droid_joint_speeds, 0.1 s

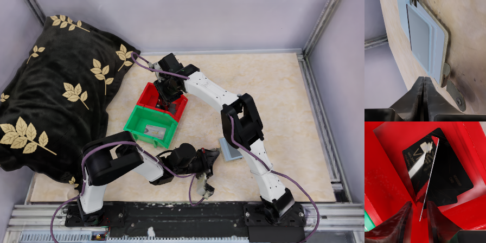R joints 38 137 123 -43 -10 2, 428 71 80, 29 48 -83, 65 -74 -20, 15. L joints -64 115 40 49 12 96, 210 -124 44, 20 -88 -43, -10 41 -90, 0. Camera -161 -34 953, 49 4 -87, 0 -100 -4

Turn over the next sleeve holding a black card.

[0.00, 0.02, 0.01, -0.01, 0.00, 0.00, 0.81, 0.00, 0.00, 0.00, 0.00, 0.00, 0.00, 1.00]
